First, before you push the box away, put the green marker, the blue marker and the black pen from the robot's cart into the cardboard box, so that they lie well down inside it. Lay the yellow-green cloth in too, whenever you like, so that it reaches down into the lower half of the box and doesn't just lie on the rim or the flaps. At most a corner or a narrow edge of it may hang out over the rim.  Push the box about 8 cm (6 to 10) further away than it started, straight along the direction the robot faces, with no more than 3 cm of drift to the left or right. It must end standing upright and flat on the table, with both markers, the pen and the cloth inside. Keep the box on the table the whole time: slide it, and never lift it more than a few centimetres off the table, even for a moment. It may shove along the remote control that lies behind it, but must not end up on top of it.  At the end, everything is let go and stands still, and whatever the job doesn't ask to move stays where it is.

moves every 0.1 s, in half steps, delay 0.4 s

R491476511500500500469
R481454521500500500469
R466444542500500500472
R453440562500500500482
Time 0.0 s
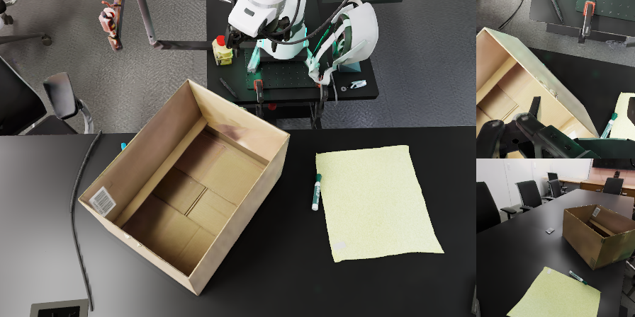C563 R507679416493599514597504522085e534597523

R443458577500498500492
R440476585500496500500
R445504586503492499500
R451526587503490499500
R460548581506488499500
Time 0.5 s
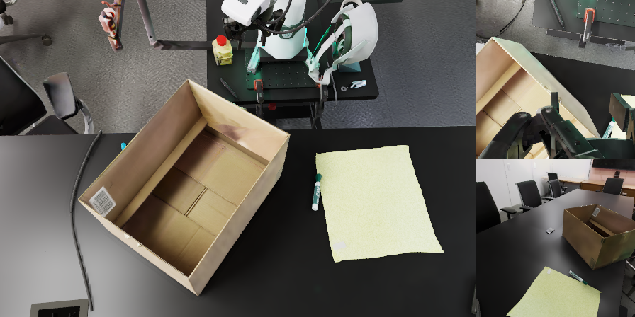C563 R502673422494599514598503521055e534598527

R466560575507486500500
R473572564507484500500
R476578551506484499500
R480584542504482500500
R482588536504482500500
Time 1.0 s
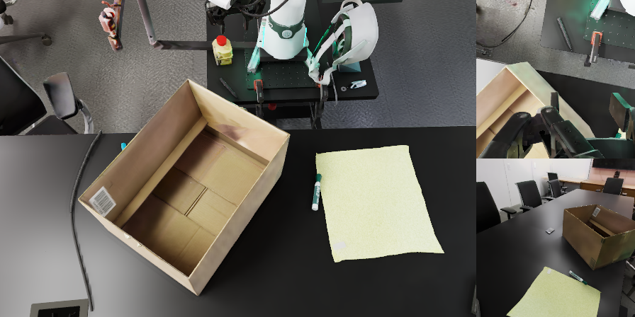C563 R493678435494598518597501525055e535601534

R485590531504480500500
R485590526507480500500
R488592523507480500500
R488594518509480501500
R489594514509478501500
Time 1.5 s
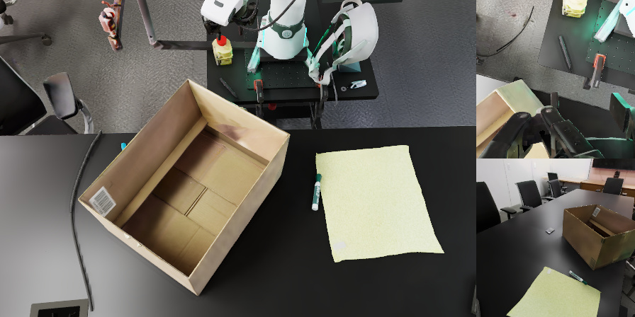C563 R490693444494597524594498534055e534602535

R490596512510478499500
R493596510510480499500
R495596508512480500500
R496596507511480502500
R497596505509482501500
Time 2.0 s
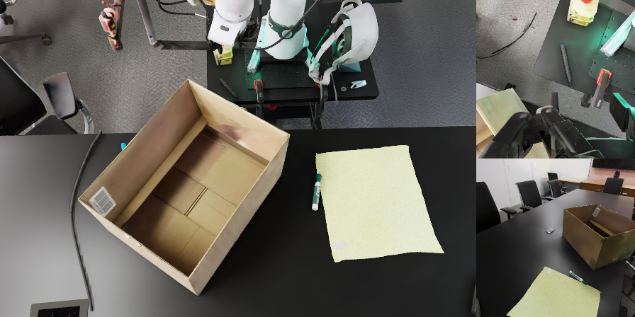C563 R490710448491595530590495544055e533600530

R500596504509482501500
R500596504509484501500
R498596506507486500500
R497598508506488502500
R495570504504492500500
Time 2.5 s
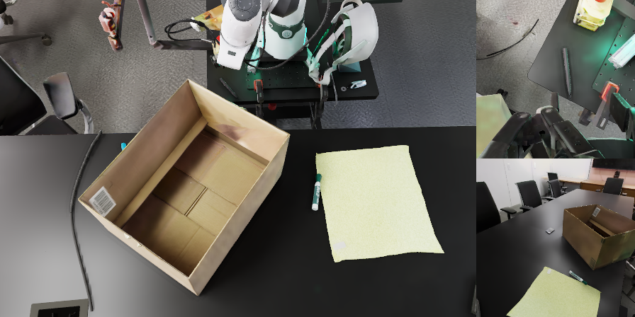C563 R491729451487593535584492553055e530596516

R496564507503494502500
R495558504
R494556506
R495542504
R494536506
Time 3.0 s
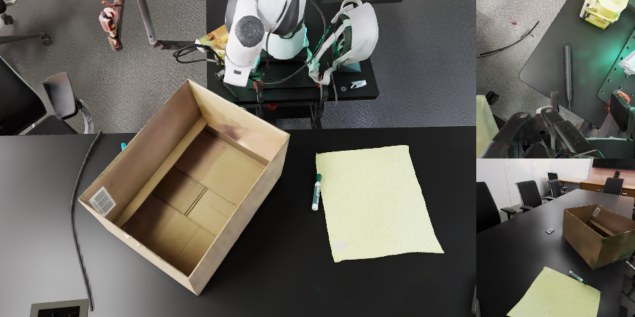C563 R491743453486591538581489558055e528595502

R492530505
R492528505
R493526507
R493524507
R493524507
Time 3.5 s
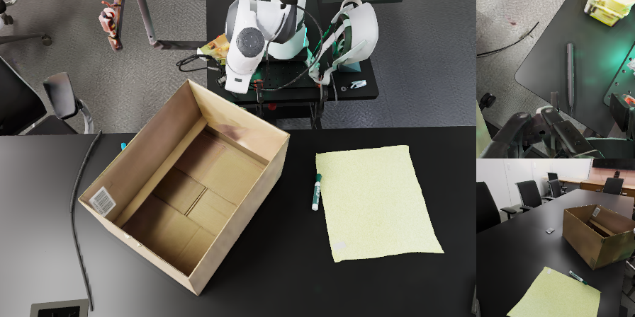C563 R491751454485591539580489559055e526596492

R494522506
R492522505
R492516505
R493510503
R493506500
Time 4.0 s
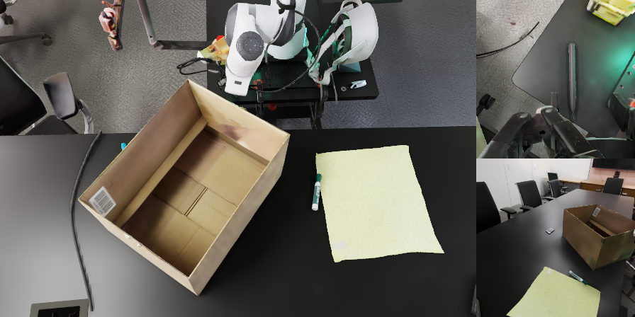C563 R491755455484591539580489559055e525596488

R494502498
R494502498
R494502498
R494502501
hold
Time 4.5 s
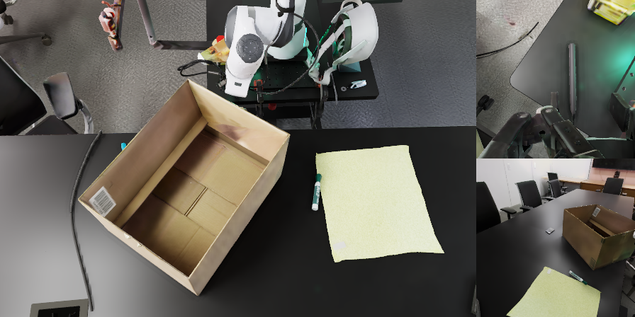C563 R491757456484591539580488559055e525597485

hold
hold
hold
hold
hold
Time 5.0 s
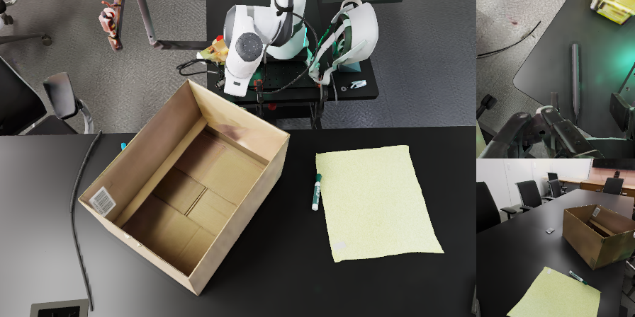C563 R490757456484591538581490558055e524597485

R497518508500500500485
R495538516500500500485
R494538517500500500487
R491546521
R491546518
R491544518
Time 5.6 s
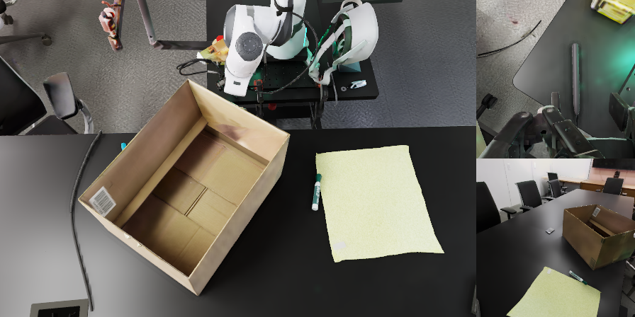C563 R490758456484592537580491559043e524597484

R491534513
R491530511
R490526508
R487524506
R487522506
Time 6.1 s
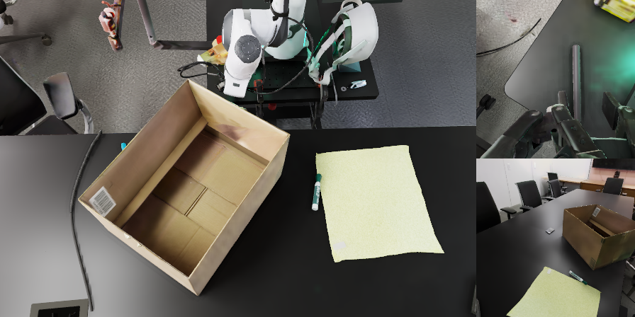C563 R489766460484592536580490559040e522600476

R485522505
R485522505
R484522502
R486516500
R485512497
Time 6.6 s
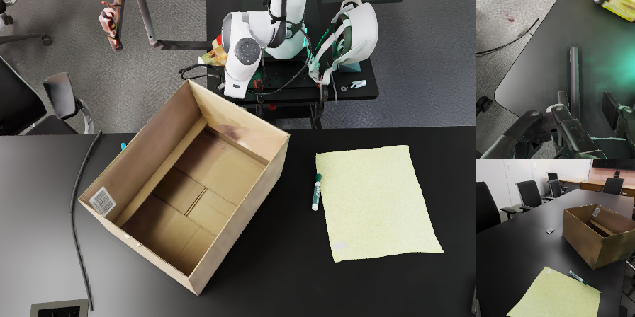C563 R489770462485592537580490559040e520602471

R486506496
R486504496
R488502497
R489502495
R491502496
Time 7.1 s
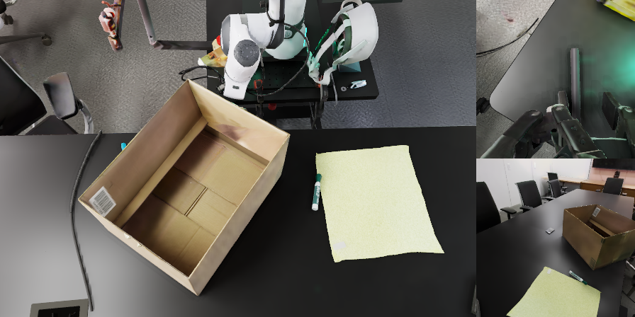C563 R489772463485592537581490558040e519604467

R492502497
R496502500
hold
hold
hold
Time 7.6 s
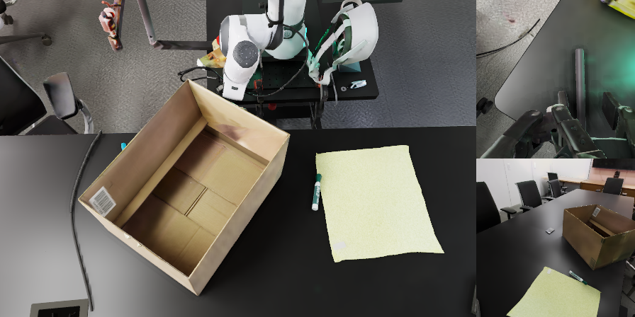C563 R488772462484592537580490559040e519604466

hold
hold
R502498501500500500460
R502498501500500500460
R502498501500500500462
R502498501501500498472
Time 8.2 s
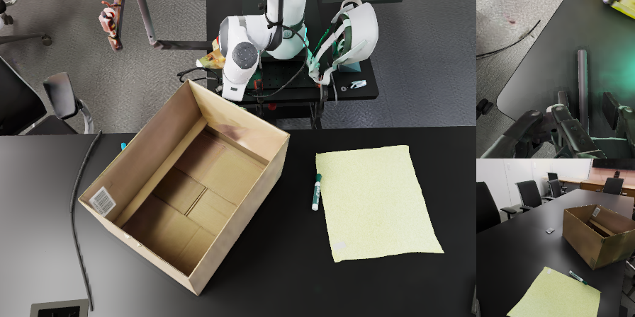C563 R487772462484591537580490559040e519605466

R502498501501500498483
R502498501501500498492
R503498499501500498495
R503498499501500498495
R503498499500500500495
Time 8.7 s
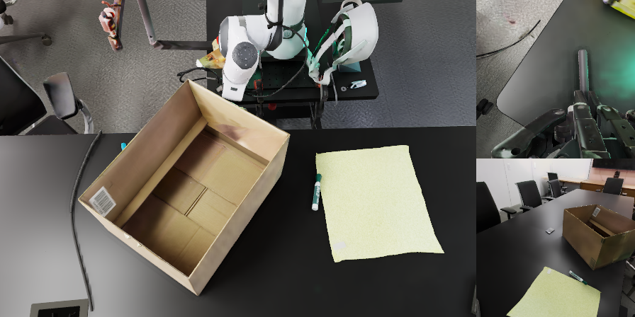C563 R487772463484591537581490558005e519605466

hold
hold
hold
hold
R503468499
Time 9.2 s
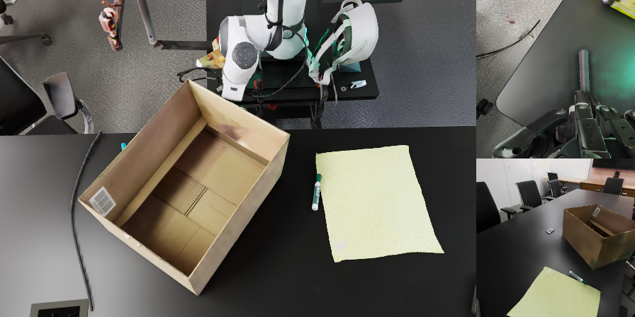C563 R487772463484591537581490558005e519604468

R503440499
R505412496
R510396495
R517390492
R523388491
R524392485495498497495
R523396479495498497495
R520402470495498497495
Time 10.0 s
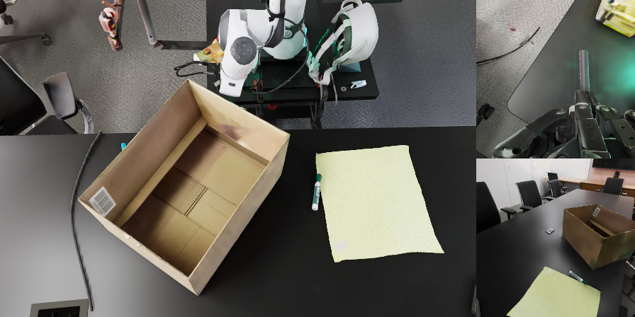C563 R486758462483590540581490558005e523598484

R513406461
R506410449
R497414441
R493420434
R488426430
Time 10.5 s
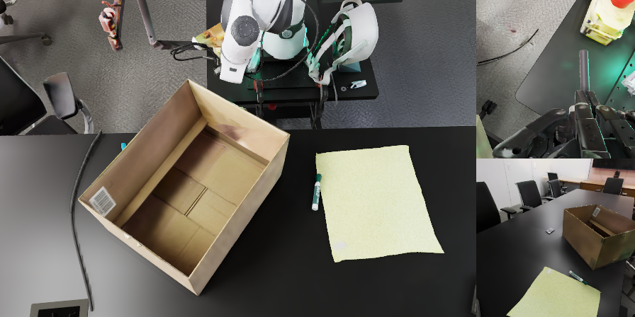C563 R488742459485591539581489558005e527595505

R484432425
R481436423
R478440419502496501495
R474446414
R472454411
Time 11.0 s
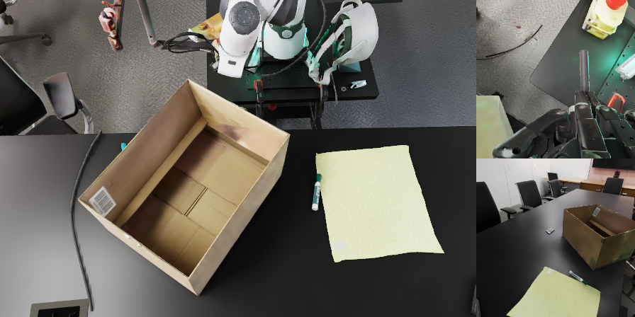C563 R487727448485592537581490558005e529596513

R470462407505500503495
R469470401506504502495
R468476398508508503495
R466486395508514503495
R463494391508518503495
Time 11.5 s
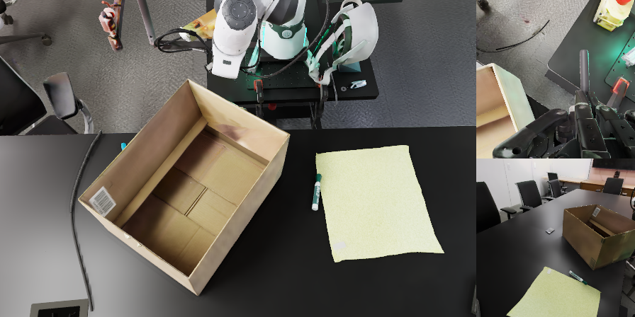C563 R484715435485593535580491559005e528595508

R465506389508524503495
R464516386508528505495
R465532389508534505495
R463544391508538505495
R465558396508542505495
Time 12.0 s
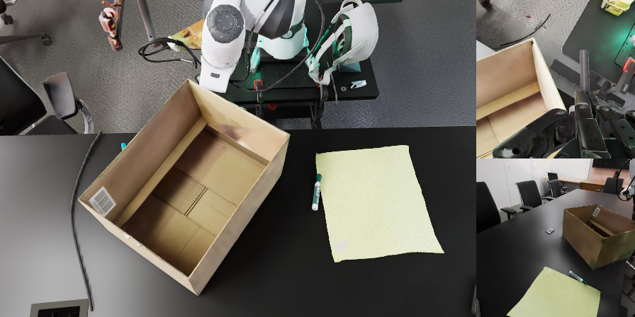C563 R480709418490593536584489553005e527596493

R463566402507546507495
R465576411509548508495
R466584416509550508495
R471590424509550508495
R473596428507550507495
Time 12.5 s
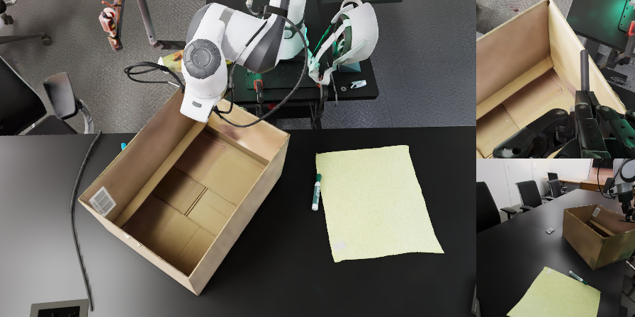C563 R478715400500593538594487530005e525602471

R476600434507550507495
R480602439507550507495
R481606445507550507495
R481610448506548509495
R484614451506546509495
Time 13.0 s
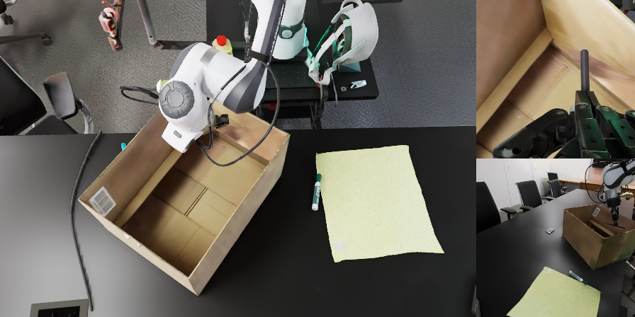C563 R477727389511592537599486504005e523611455

R484618451505544510495
R486622455503540509495
R486624460503536509495
R488624466503532509495
R489624469503530509495
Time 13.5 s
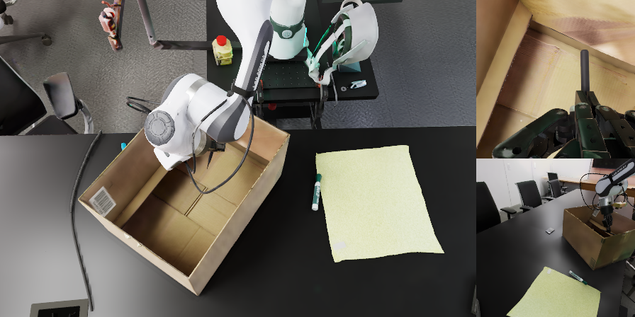C563 R478743381523591535596485475005e519621444

R486596477503520509495
R487590480503516509495
R488584482502512511495
R489584484502512511495
R487570487503510509495
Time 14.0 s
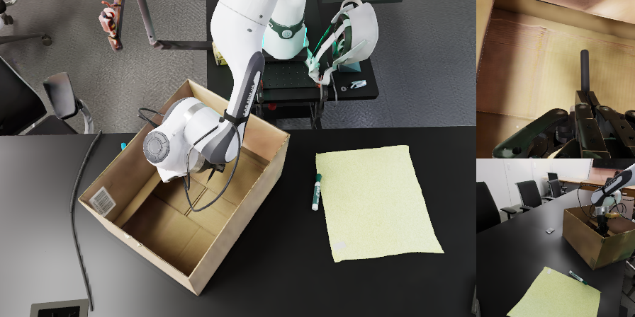C563 R480760377529590531590485458005e516630437

R487568491502508508495
R485564493502506508495
R486560496502506508495
R486558496502504508495
R486556496502504508495
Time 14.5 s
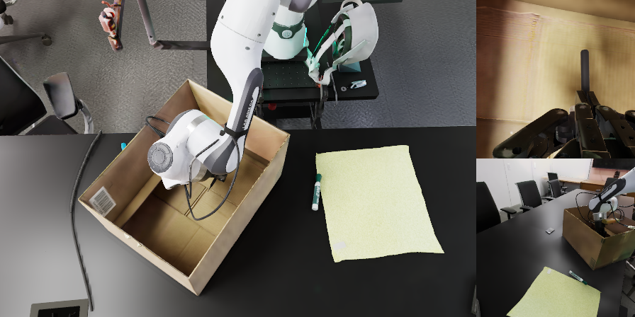C563 R481768375530590530588486455005e515636434

R486554496502504508495
R487554499502504508495
R487554499502504508495
R485548497502504508495
R485542497502504508495
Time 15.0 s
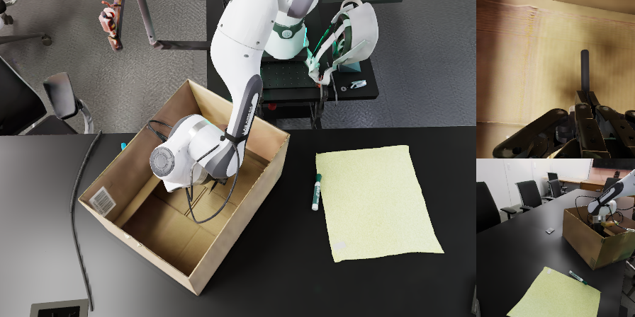C563 R481773375530590530588486454005e514639432

R483538496502504508495
R483536496502504508495
R482536498502504508495
R484536499502504508495
R486532500502504508495
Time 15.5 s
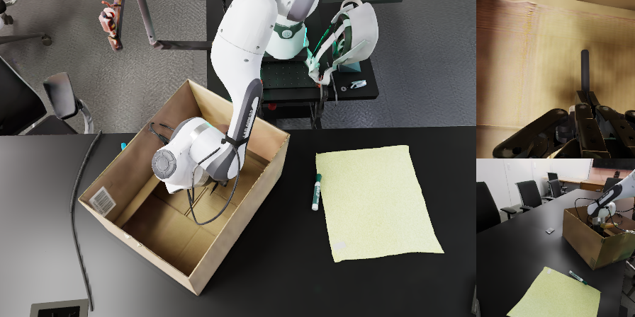C563 R482775375530590530588486454005e514640432

R490522501501502506495
R494510498
hold
R498494499
R499494502
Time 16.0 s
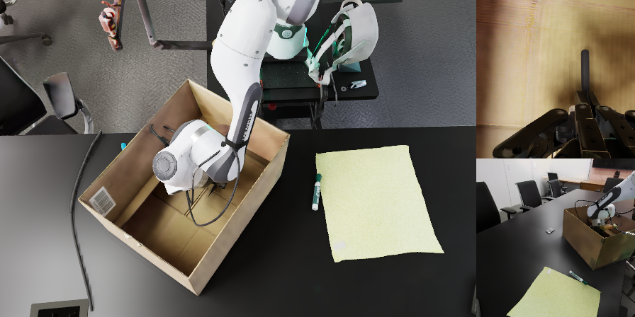C563 R480780375528591530587489452005e514642431

R500494504
R500496507
R501496506
R501496506
R502496504
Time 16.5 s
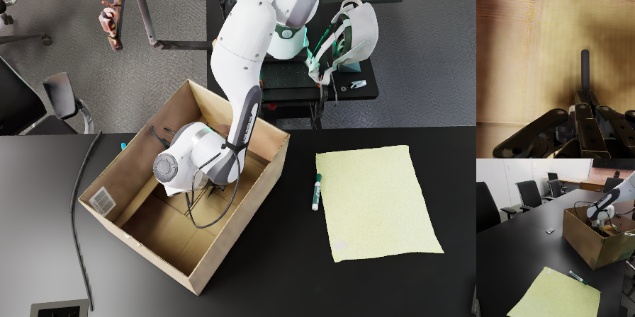C563 R480780374527591530587489452005e514643430

R502496504
R502496504
R502494504500500500540
R502494504500500500540
R502492504500500500540
R504490505500500500539
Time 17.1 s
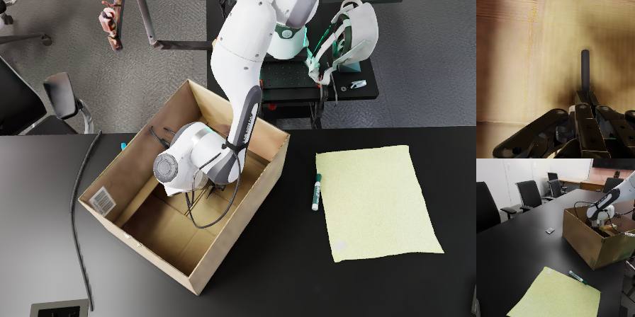C563 R479780374527591530587490453005e514643430

R495468497500500500530
R488446490502500501520
R480424487503498499511
R473408487
R468402491501496498500
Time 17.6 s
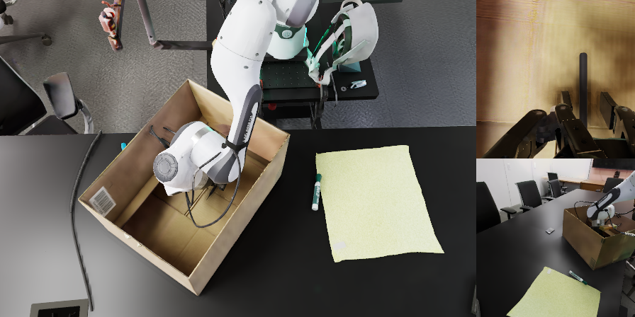C563 R479779374527592530588490453044e514642431

R464402493501494498500
R465406499501492498500
R465408499501488498500
R464412501499486497500
R463414502499482497500
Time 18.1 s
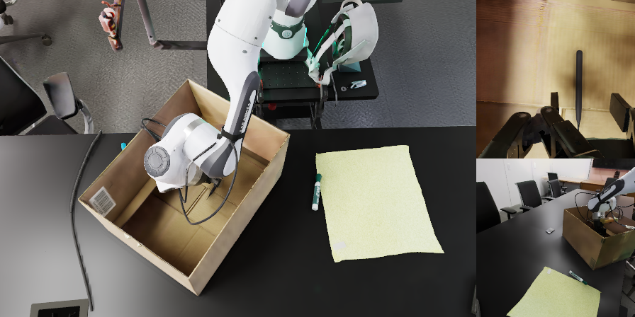C563 R474764372525592530588491454055e513636434

R459414504498480496500
R458414506498480496500
R455416507498478496500
R452416507495478497500
R450420508495476497500
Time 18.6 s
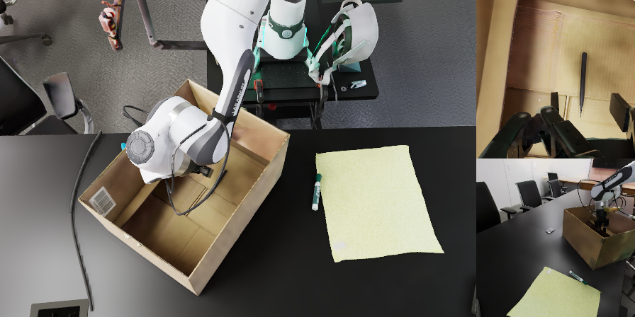C563 R466746372523593530591491461055e512630439

R449420510496476495500
R446424510494476494500
R441428510494476494500
R437432509494474494500
R434436510494474494500
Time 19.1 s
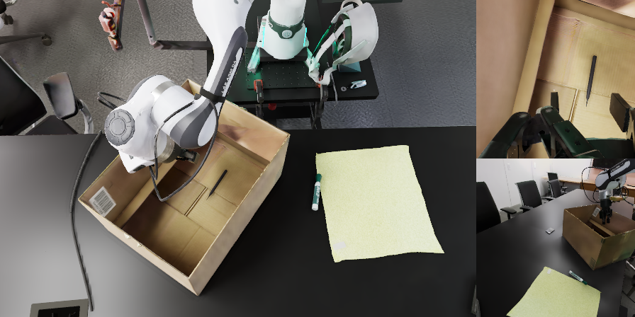C563 R458732374519594529595490471055e510626443

R430442509492474495500
R426448507492474495500
R421456508491474492500
R419464507491474492500
R413482506491474492500
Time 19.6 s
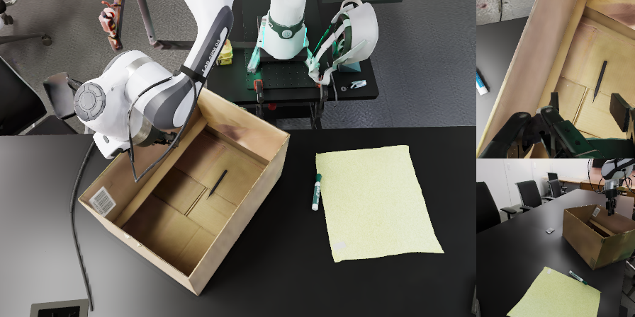C563 R445719376517595527598487483055e506624446

R411498502491474492500
R411518497489474491500
R412532496489476491500
R417548492488476490500
R423556491486478489500
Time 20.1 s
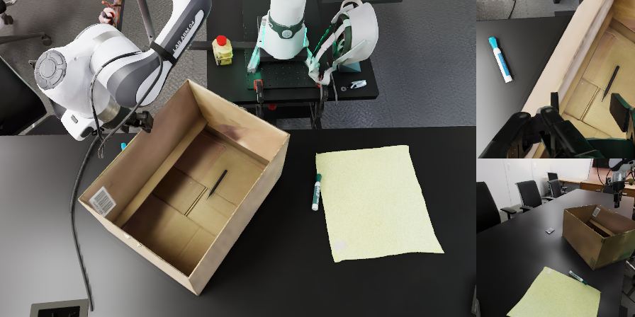C563 R429710381516596522599484496055e499626449

R430568491484478487500
R434574491483478489500
R442582491483480489500
R445588489482480491500
R451594487481482493500
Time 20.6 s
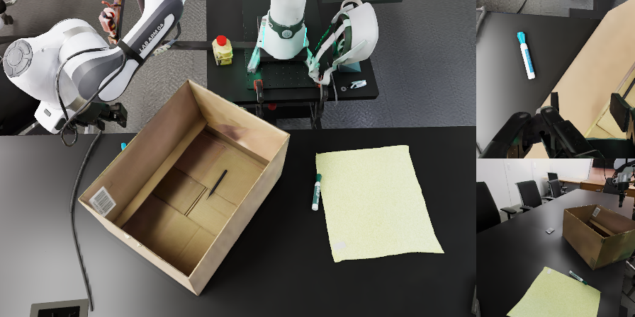C563 R413715386517597518598481508055e490634449

R455598488480482494500
R462602489482484495500
R468602491482484495500
R475604494483486494500
R482606498483486494500
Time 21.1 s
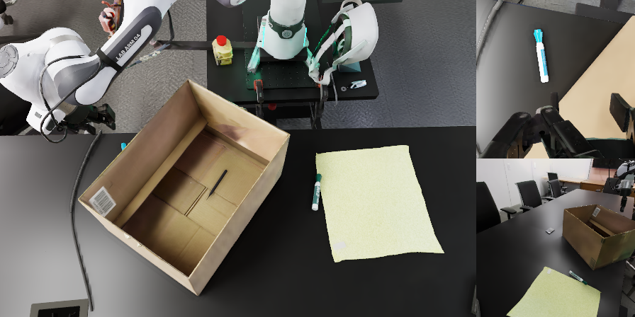C563 R402729390521597512596477517055e482642451

R490608501484488495500
R495608504486490496500
R500580496489492495500
R505574496491492496500
R507568493489494498500
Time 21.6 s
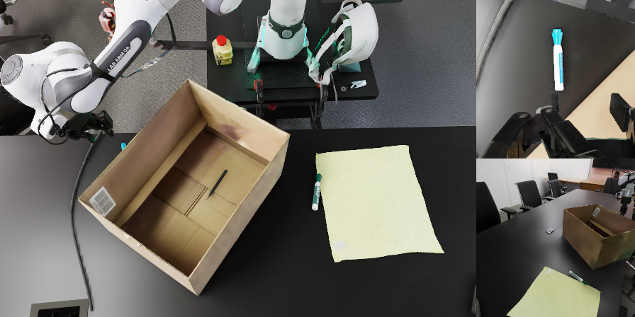C563 R397745394523597507594476524055e477649452

R509568494489494498500
R509554494492494497500
R509550494492494497500
R508546491492496497500
R508546488492496497500
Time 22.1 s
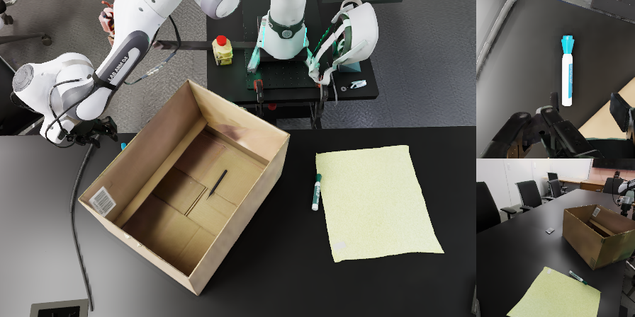C563 R396757396524597504593476526055e475652452

R508544488494496498500
R508544488494496498500
R508542488493496500500
R508542488493496500500
R508540488494496498500
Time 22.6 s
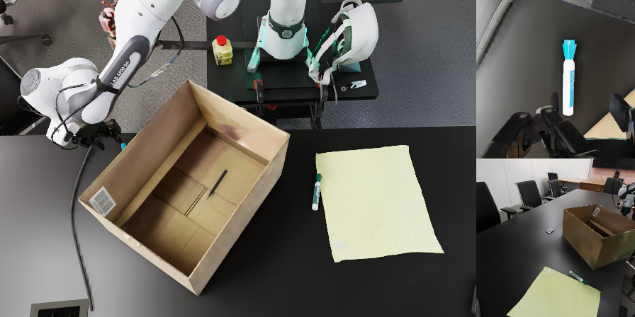C563 R398762398524597504593476527055e475653452

R508534488494496498500
R504528486494494498500
R503524485494494498500
R503522485494496498500
R503522485494496498500
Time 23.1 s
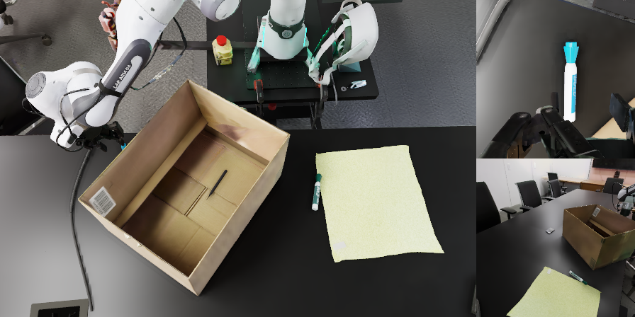C563 R398766398524597504593476526055e475654452

R503522485494496498500
R500520488494496498500
R498514492
R497506493
R496500495
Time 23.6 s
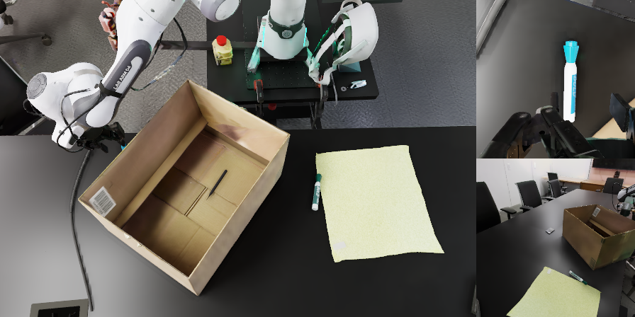C563 R399767398525597503593475528055e475654452

R495496497
R496496500
hold
hold
R501502506
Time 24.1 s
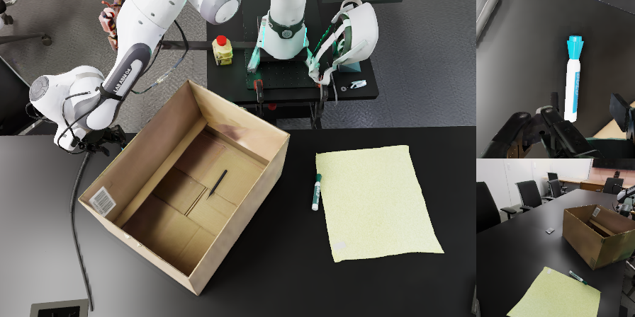C563 R399769396525597501592476529055e474656452

R502500504
hold
hold
hold
hold
hold
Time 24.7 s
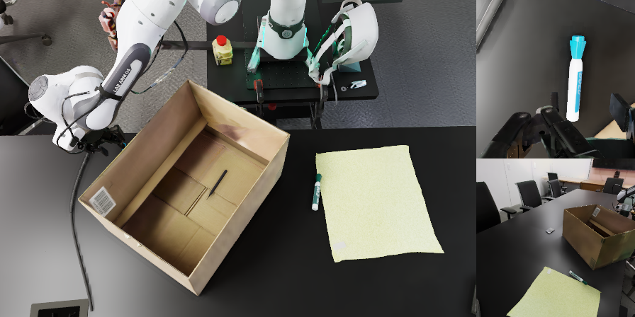C563 R398769396525597501593476529055e474656452

R508520498502502501474
R512542496502506501474
R515556495502506501476
R512562496502506501486
R508558495501506503500
R502540494500506504500
R498530492500506504500
R498522492500506504500
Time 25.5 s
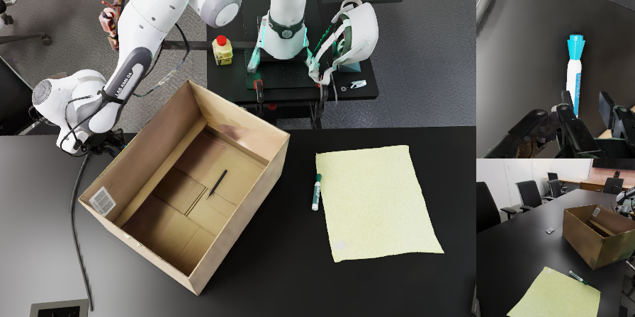C563 R401775396526596502592474529028e474658451

R497522491498506506500
R497524491497506505500
R498524492498504503500
R502526494
R501524491498504503500
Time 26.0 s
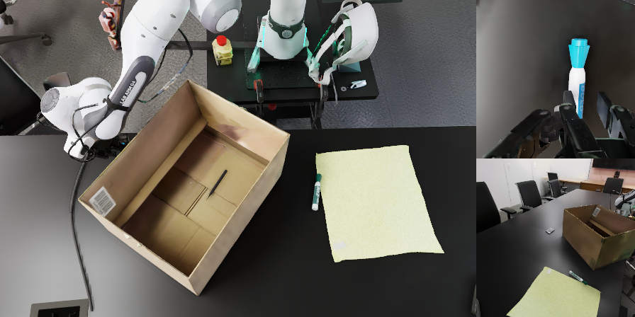C563 R402781397526596502592474528028e474662450

R498518489497504505500
R498512489497504505500
R498508489498504503500
R498506489
R498504489
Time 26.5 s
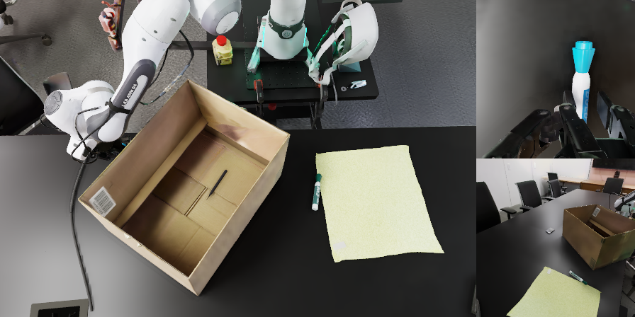C563 R403784397526596502593474527028e474663450

R499504490
R498504492
R498504496
hold
hold
hold
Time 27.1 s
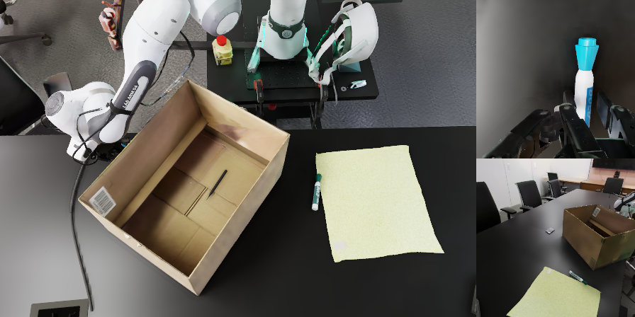C563 R403785396525597501593475527028e474663450

R500502504
R500502504
R500502504
R500502504
R500502504
R500502504
